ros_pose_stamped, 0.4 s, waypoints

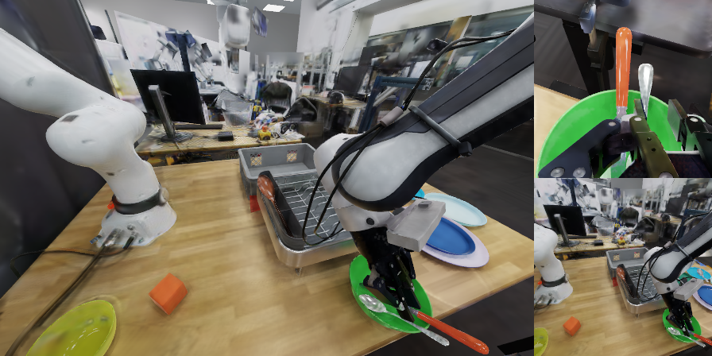R 321 253 103, -68 -24 -70, -33 94 0, 28. Camera 272 552 469, 80 -25 -55, -28 -96 2
pose: {position: {x: 0.3208, y: 0.2529, z: 0.1027}, orientation: {x: 0.157, y: -0.907, z: 0.065, w: 0.385}}
gripper: {position: 0.0277}

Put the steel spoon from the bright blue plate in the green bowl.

pose: {position: {x: 0.3740, y: 0.1824, z: 0.1605}, orientation: {x: 0.096, y: -0.940, z: 0.056, w: 0.321}}
gripper: {position: 0.0274}
